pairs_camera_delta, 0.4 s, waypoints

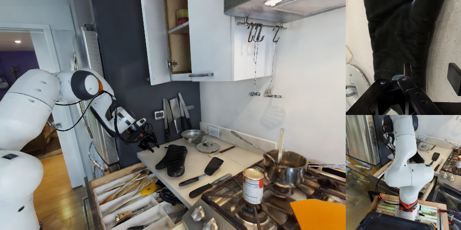R -113 217 1092, 69 71 13, -71 63 33, 48. Camera 566, -9 -97 -24

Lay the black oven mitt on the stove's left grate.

position x=+19 y=-11 z=+35 rotation rx=+0.9 ry=-4.2 rz=-15.2 grip=-1
